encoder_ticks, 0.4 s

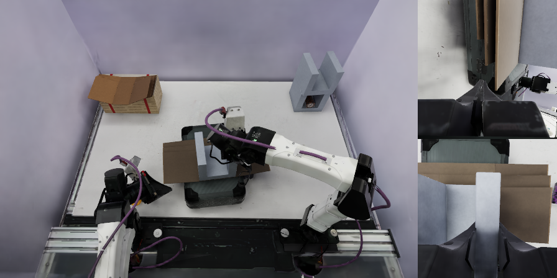R joints 62 87 80 -53 36 45, 231 -35 213, 70 9 -70, 12 -99 0, 26. L joints 6 12 11 -41 45 -38, 137 187 98, 60 -64 -48, 6 -56 83, 0. Camera -203 21 949, 54 2 -84, 0 -100 -2
2751,3033,2957,1440,2457,2562,26,2118,2182,2175,1577,2556,1620,0

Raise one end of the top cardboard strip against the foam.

2752,3029,2947,1441,2457,2563,14,2124,2176,2168,1609,2530,1602,0
